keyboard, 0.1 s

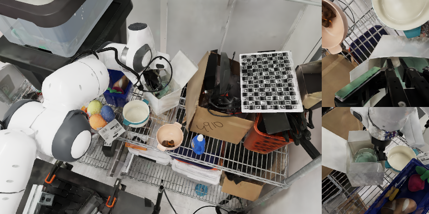R -17 907 667, 17 98 -12, -55 20 81, 15. Camera 1038, 1 84 54, 100 -1 0

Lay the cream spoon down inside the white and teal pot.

> a1 r12 w2 x15
